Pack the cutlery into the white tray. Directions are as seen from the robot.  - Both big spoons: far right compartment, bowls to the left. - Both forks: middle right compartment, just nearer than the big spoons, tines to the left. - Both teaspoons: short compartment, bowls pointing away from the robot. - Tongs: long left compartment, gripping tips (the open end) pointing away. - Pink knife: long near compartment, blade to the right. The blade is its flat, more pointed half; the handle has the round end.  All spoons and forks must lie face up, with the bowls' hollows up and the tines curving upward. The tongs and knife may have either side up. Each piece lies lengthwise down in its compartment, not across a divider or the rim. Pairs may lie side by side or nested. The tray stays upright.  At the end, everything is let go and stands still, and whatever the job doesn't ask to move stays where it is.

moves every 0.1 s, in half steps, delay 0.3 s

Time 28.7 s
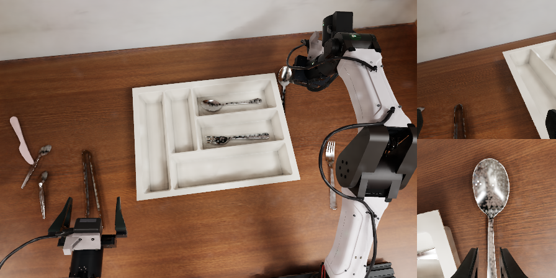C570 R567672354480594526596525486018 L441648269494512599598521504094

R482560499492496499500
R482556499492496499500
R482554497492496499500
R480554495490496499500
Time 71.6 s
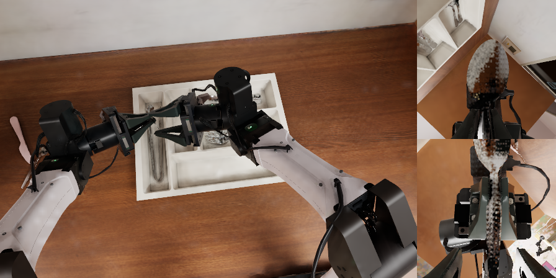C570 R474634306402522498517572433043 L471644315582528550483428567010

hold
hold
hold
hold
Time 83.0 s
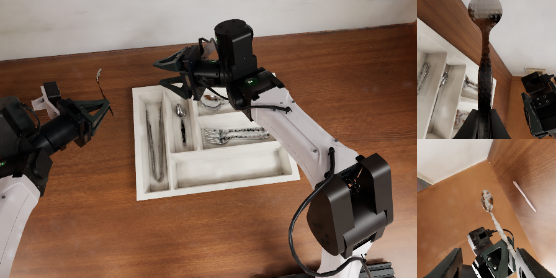C570 R476628333406528518517587453043 L449635322559537572528407524008

R504468500506494506500 L529436512486506469492
R506470500506496506500 L519440509499504482492
R504474500506496504500 L518444507505506490492
R502484498 L516448505508506495492
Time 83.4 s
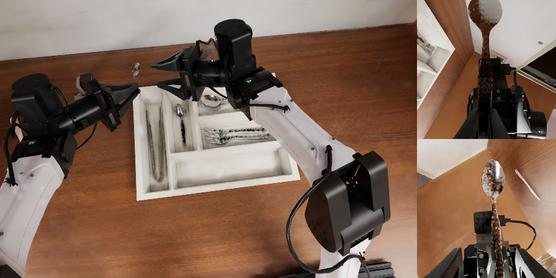C570 R475628332404526513516585449043 L464629327574527562491413548008

R500486498 L516450505510506497492
R500492498 L514450505510506497492
R502496500 L512458505510504499492
R502496500 L506472502508502499492
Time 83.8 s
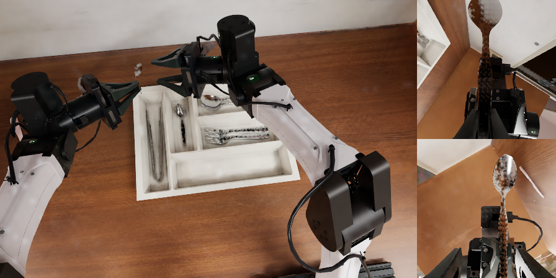C570 R475625332404524512515586451043 L465628327575525561487415551008

R502496500 L504484500
L500490498
L500492498
L500492498
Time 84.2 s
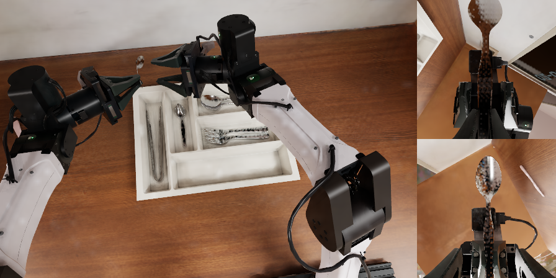C570 R475625332403523512515586451043 L466623328577522560486414548008

L500492498
L500492498
R500496500 L500494498
L500494498
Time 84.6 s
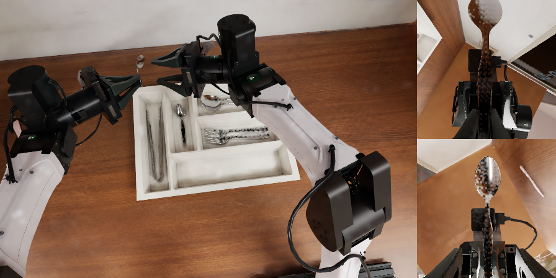C570 R475625332403523512515586451043 L466623328577521560486413548008

L500494498
L500496498
L498496498
L500496498
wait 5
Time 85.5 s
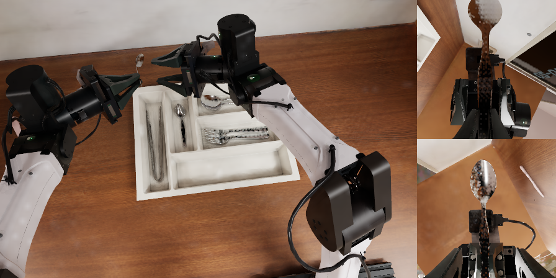C570 R475625332403523512515586451043 L466622328577521561486413547008

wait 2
R486500503
R472502504
R449508508
R429528513496498498500
R421548508492498497500
R429564505488498495500
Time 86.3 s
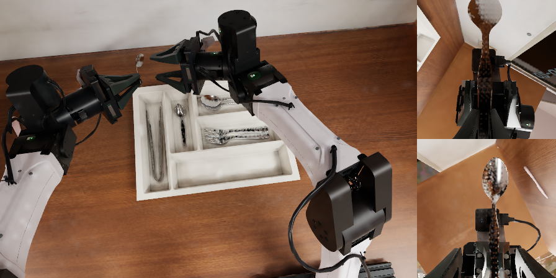C570 R475621333403522513513588454043 L466622328577521561486413547008

R455560507486500495500
R473544508490502495500
R480536501490500497500
R480536499492500497500
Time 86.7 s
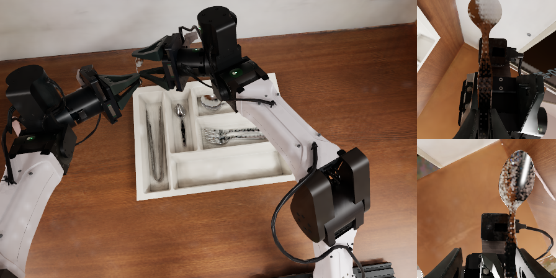C570 R466621334403521512514589456043 L466622328577521561486413547008

R480538499492500497500
R480538499492500497500
R482534497492500497500
R490524499
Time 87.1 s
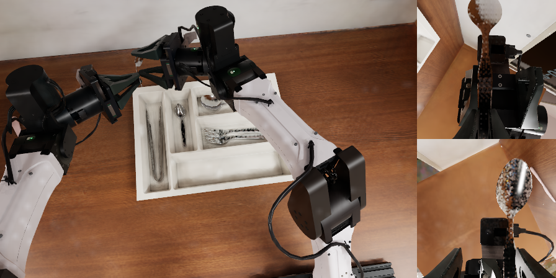C570 R465622335403521512514588455043 L466622328576521561486413547008

R498510502
hold
hold
hold
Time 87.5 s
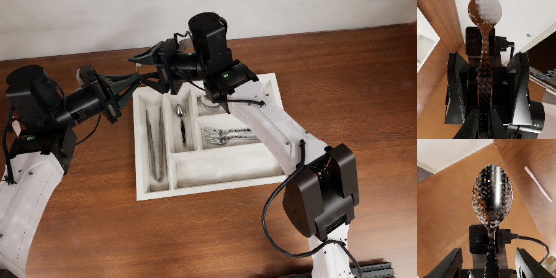C570 R463626335403523512515586452043 L466622328576521561486413547008

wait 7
R502504500500500500460
R500502500500498500460
R500504500500498500481
R502500500502500500491 L500504500
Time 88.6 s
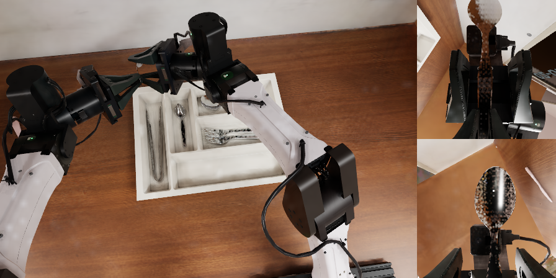C570 R463626335403523512515586452031 L466622328577521561486413547008

R502500502502500500491 L500504500
R500500502502500500491 L500504500
hold
hold
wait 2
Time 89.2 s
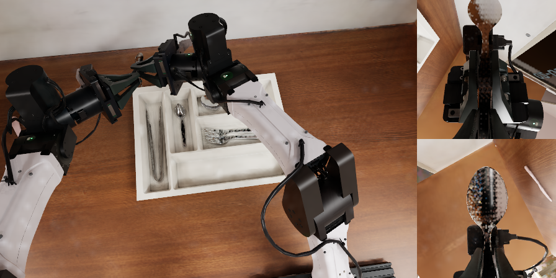C570 R463626335403523511515586451010 L466622328576521561487412546008

L500502500498502500540
L500502500498502500540
L500498504502500500527
L495494508
L495496508
L495498508
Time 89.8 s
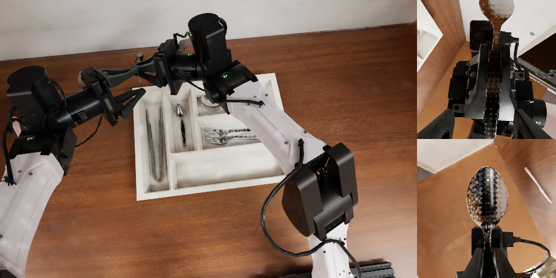C570 R463627335403523511515587453010 L467623327578522559486414549047

L495498508
L495500508
L496500506
R510498497 L482498497500496504500
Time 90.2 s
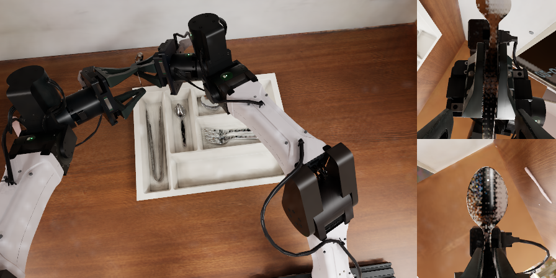C570 R463627335403523511515587453010 L467622327578521559487414548048

R518496495 L471496486500494504500
R535510490505504488491 L438498471505488514500
R551524486510510479491 L403500459510482523500
R561542484527514458491 L373518461517474543500
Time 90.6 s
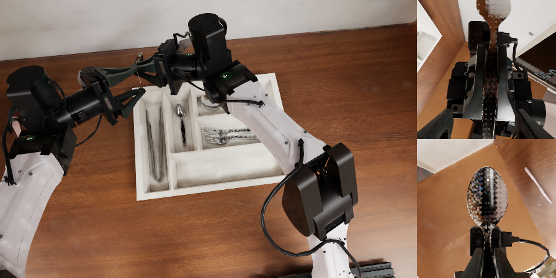C570 R463627335403523511515587453010 L467623327577522560487414549048

R561544486544516441491 L362540470520472560500
R557556488560506420491 L343572483518472584489
R555572492567498405491 L324594489513472599489
R547586489568478391491 L308600492504480615494
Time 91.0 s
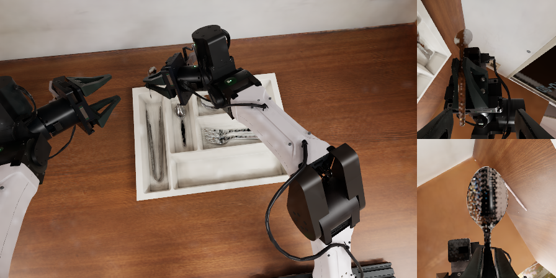C570 R467637333407535513524583449010 L453624324569528566489413549048

R545584493567464383491 L298608495493488622500
R544580507561450384491 L292614499477502623500
R547598509549446383491 L288614497465510622500
R545586509535454404491 L290608495453522617500
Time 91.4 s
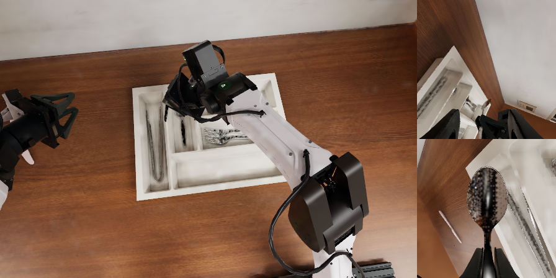C570 R477653328433571522562570465010 L427636321541549577517413546038

R537558511525462428491 L294604487442528610500
R525518512519476457491 L319590485441532594500
R513496513516488477491 L341576480442532578500
R508492505509494489491 L385554482454528555500
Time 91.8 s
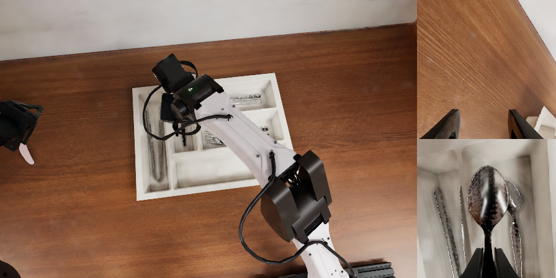C570 R481668326476593527597525501010 L392657322503577563564450558038

R502494500505496492491 L417536482465522540500
R498494496502496494491 L451520484478514522500
R496494496 L471510486487508513500
R496500494 L483510487491502507500
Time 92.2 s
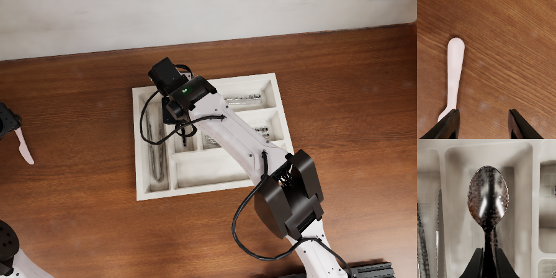C570 R484670328485594531599513509010 L370669322482588543583491555038

R498502496 L489512487492500503500
R502504498 L491512487494500502500
R502504500 L493512489
L493512491
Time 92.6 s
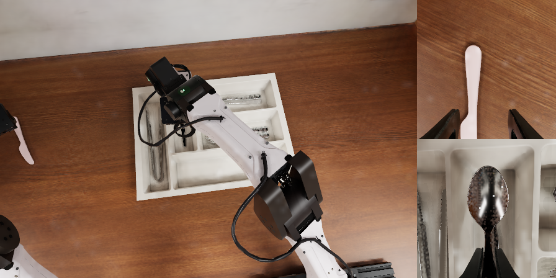C570 R483668327486594532599511511010 L367669321477589539586500551038

L495510492
L498506496
hold
hold
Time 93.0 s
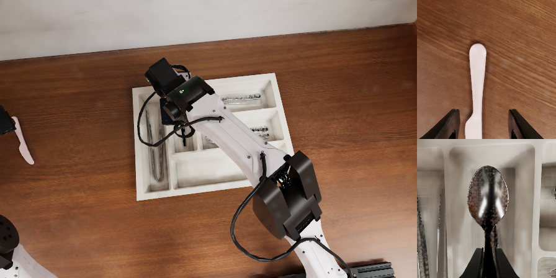C570 R484669327487594532599510511010 L366670320476589538586501551038

hold
R500506500 L498500496
R500514500500502502491 L497500492
R498532500 L495522488498500498500
R498550498 L493542483494500496500
R503568490494502498491 L499572486490500493500
R505576488494502496491 L505602488487500489500
